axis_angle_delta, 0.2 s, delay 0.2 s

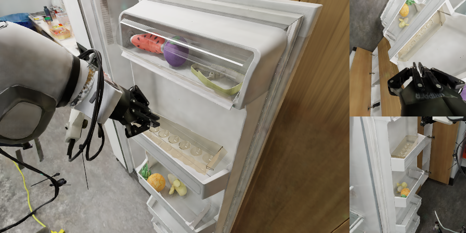R 636 -80 565, 64 -9 -76, 55 74 38, 14. Camera 438 -421 915, 47 60 -65, 77 -64 -3

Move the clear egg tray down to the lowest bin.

position: 2.8 0.4 -5.6; rotation: 0.57 0.51 -0.65 21.4
